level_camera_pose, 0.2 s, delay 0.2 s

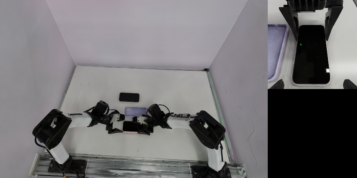R 33 977 368, -70 72 2, -6 -3 -100, 75. L -83 940 370, 81 59 -4, -4 -2 -100, 89. Camera 992, 0 83 56, 100 0 0
R508744342430572502494497400075 L479735343581559496496498400089

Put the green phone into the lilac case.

R508744342430572502494497400034 L483738344581558496496499400090
